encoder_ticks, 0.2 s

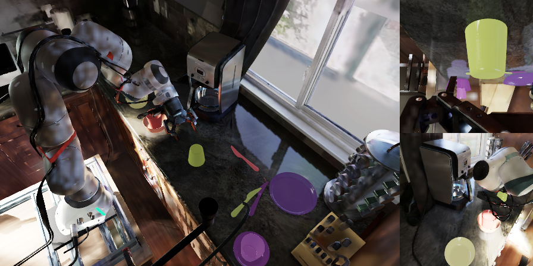R joints -8 7 29 -135 -54 105 144, 448 -23 109, 0 -80 -61, 100 0 0, 88. Camera 107 -614 915, 37 54 -76, 82 -57 0
1957,2126,2381,516,1433,3239,3687,88

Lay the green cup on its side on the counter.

1958,2137,2376,517,1418,3241,3697,88
